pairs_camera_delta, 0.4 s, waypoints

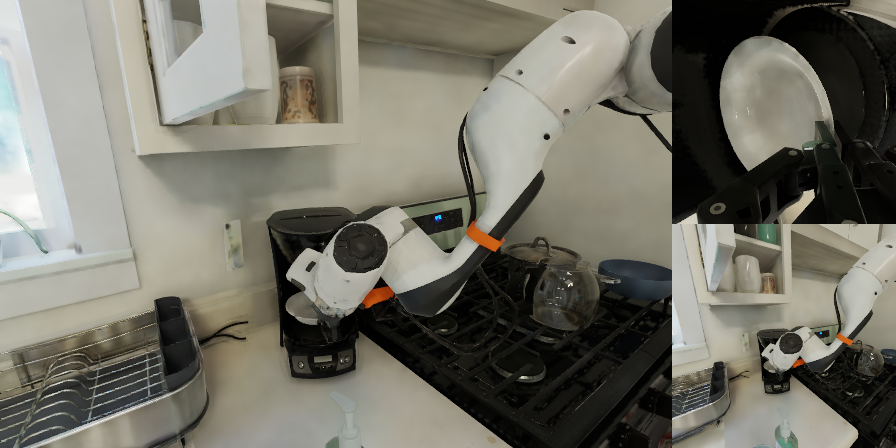R -30 204 706, -18 51 84, 23 85 -47, 5. Camera 465, -4 -97 -23

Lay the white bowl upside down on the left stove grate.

position x=+62 y=-16 z=-95 rotation rx=-5.7 ry=-2.8 rz=-18.2 grip=-5
